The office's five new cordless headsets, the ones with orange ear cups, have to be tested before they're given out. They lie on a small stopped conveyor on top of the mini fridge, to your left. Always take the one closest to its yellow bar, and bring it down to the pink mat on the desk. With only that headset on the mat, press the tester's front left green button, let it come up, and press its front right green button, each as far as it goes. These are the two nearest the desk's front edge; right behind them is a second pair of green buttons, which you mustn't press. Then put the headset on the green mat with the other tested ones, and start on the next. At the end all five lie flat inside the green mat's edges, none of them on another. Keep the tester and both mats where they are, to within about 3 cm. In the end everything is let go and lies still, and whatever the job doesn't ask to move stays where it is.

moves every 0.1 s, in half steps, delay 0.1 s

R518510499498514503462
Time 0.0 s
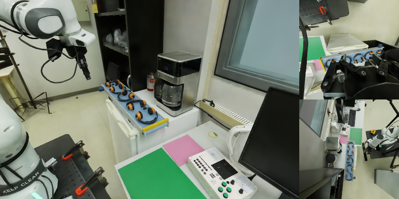C529 R424562420501595531451474583086e369482296

R537522498496528505462
R567538498492548507466
R588552500488562509476
R602560503487570510485
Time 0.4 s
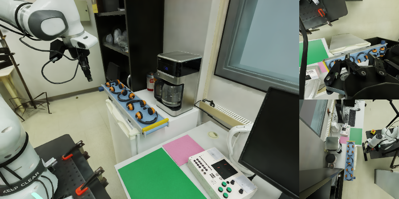C529 R430566419503596529467474591055e370481300

R608562505485574509495
R608560507486576512500
R607556512486576512500
R606556513486576512500
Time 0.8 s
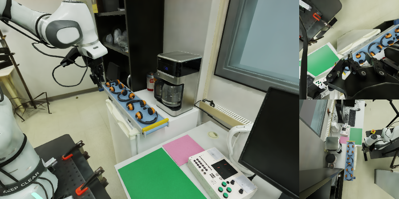C529 R445576417506598521505479598050e373477312

R607556515486576512500
R607558515486576512500
R609558516487576513500
R608558517487576513500
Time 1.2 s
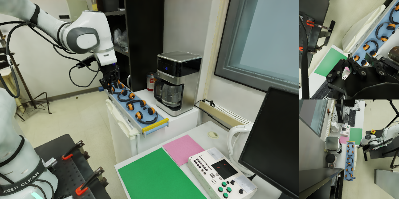C529 R461585416507599510546488588050e385474327

R608560517489576514500
R607562519489576514500
R604566519489576514500
R597578519491560511500
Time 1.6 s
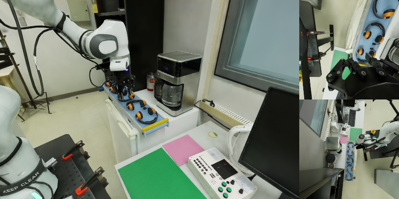C529 R474593416504600503573495568050e399473335

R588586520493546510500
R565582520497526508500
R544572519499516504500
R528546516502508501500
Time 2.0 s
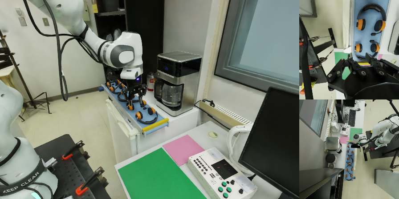C529 R483605417499600500584501554050e414476340

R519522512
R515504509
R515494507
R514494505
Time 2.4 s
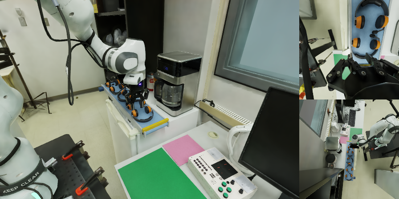C529 R484608418499600500585501553050e419478342

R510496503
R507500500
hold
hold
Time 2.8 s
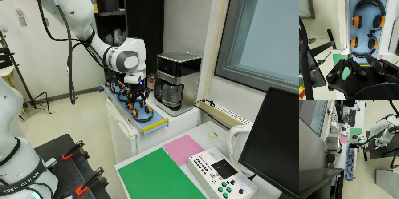C529 R485607418500600500585500552050e420478342

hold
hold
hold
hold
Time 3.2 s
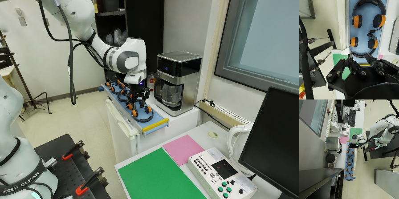C529 R485608418500600500585500552050e420478342

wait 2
R490506507500504500500
R482512514500508500500
R473518522500510500500
R465522529500512500500
R461524531500512500500
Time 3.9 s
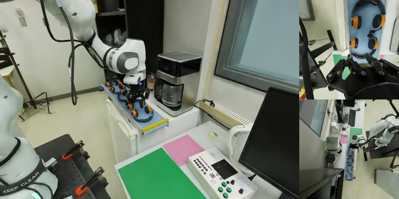C529 R484609420500600500588500548050e421478343

R460524529500514500500
R463530525500512500500
R467536523500510500500
R476550514500506500500
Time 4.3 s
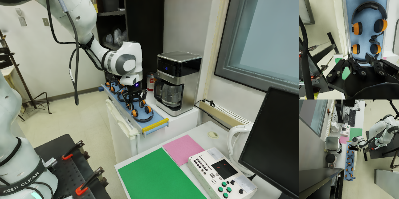C529 R479613424500600500590500543050e423480345

R482562507
R489562501
R491558498
R493538500
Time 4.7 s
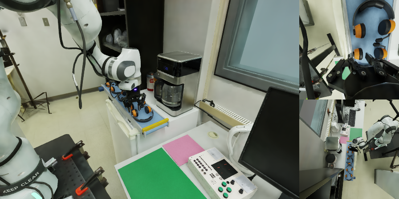C529 R478621425499600499591501542050e427482347

R492520501
R493506502
R493498502
R494498501
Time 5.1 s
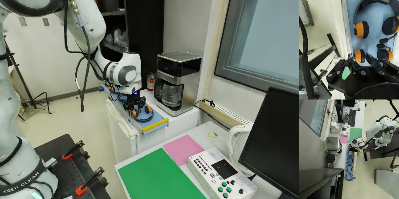C529 R478624425499600500591501542050e430483348

R494498501
R497496498500500497460
R498496496498500499460
R499494494500500500460
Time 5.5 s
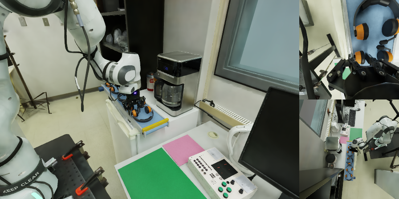C529 R477624425500600500591501542036e429483349

R499494494500500500463
R499486494500500500464
R499480494500500500464
R500450493500500500464
